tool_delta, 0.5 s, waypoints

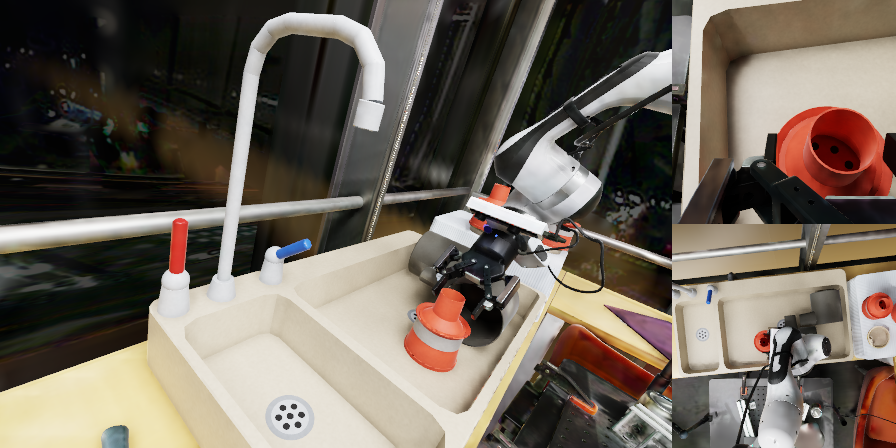R 291 289 516, -53 70 -48, -65 3 76, 78. Camera 428, 8 34 94, 97 -23 0

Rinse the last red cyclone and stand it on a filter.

R499505505498501498445
